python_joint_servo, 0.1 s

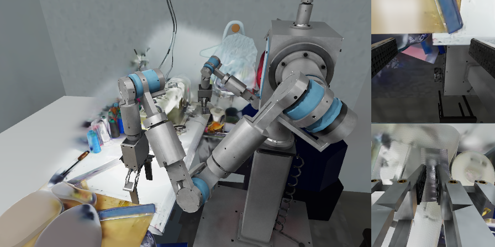R joints 114 -95 -87 -98 -43 106 57, 403 -481 51, 13 -58 -81, -97 -23 1, 13. L joints -122 -80 109 -116 -32 141 -36, 409 399 168, -1 -2 -100, 0 -100 2, 92. Camera 123 890 754, 24 -82 -52, -96 -28 -1
right.servo_j([1.992, -1.665, -1.527, -1.705, -0.753, 1.851, 1.003])
right.gripper.move(0.013)
left.servo_j([-2.131, -1.390, 1.897, -2.029, -0.557, 2.453, -0.633])
left.gripper.move(0.092)

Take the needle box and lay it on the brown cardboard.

right.servo_j([1.993, -1.648, -1.536, -1.701, -0.734, 1.856, 1.014])
right.gripper.move(0.015)
